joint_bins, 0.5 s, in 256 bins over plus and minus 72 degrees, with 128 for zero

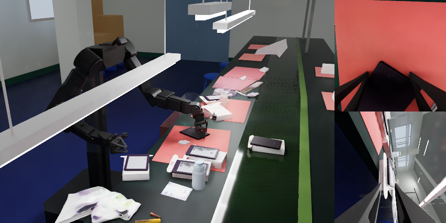R joints 34 11 2 -98 68 -25 14, 258 -299 49, 96 -27 -7, 2 -21 98, 30. L joints 38 4 -20 50 10 25 -68, 581 116 16, 32 5 -95, 14 -99 0, 90. Camera 1007 -1658 821, -33 88 -34, 94 35 0

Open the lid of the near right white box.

118 128 127 141 146 126 133 77 124 126 124 136 128 131 126 229
